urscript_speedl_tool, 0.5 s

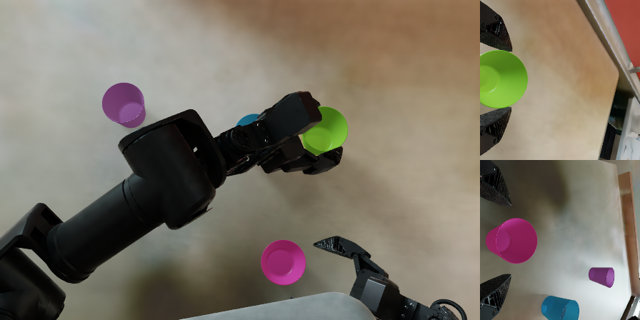R 102 933 -7, -72 61 33, 42 0 91, 92. L 151 881 231, 71 62 33, 42 -1 -91, 77. Camera 1046, 0 98 19, 100 0 0

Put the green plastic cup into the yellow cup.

speedl(in_tool([0.000, 0.001, 0.000, 0.00, 0.00, 0.00]), a=5) # right
rq_move(1) # right
speedl(in_tool([-0.042, 0.001, 0.033, -0.02, 0.01, 0.02]), a=5) # left
rq_move(76) # left
